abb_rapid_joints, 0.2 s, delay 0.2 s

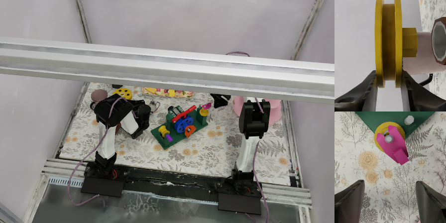R joints 10 105 102 -79 -36 -77, 340 -167 200, 1 61 -79, 100 -1 0, 54. L joints -33 105 24 65 -62 76, 349 282 117, 87 49 -9, -7 -5 -100, 22. Camera -585 -59 1262, 62 8 -78, 13 -99 0
T_ROB_R: MoveAbsJ [9.8,105.1,102.1,-79.2,-36.5,-76.6], vmax, fine, tool0;
T_ROB_R: g_MoveTo 53.6;
T_ROB_L: MoveAbsJ [-33.1,104.7,24.3,65.3,-61.8,75.7], vmax, fine, tool0;
T_ROB_L: g_MoveTo 21.9;

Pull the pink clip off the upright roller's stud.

T_ROB_R: MoveAbsJ [12.3,103.8,94.0,-69.1,-36.1,-72.5], vmax, fine, tool0;
T_ROB_R: g_MoveTo 60.2;
T_ROB_L: MoveAbsJ [-33.5,111.4,24.1,71.9,-63.1,74.1], vmax, fine, tool0;
T_ROB_L: g_MoveTo 0.0;
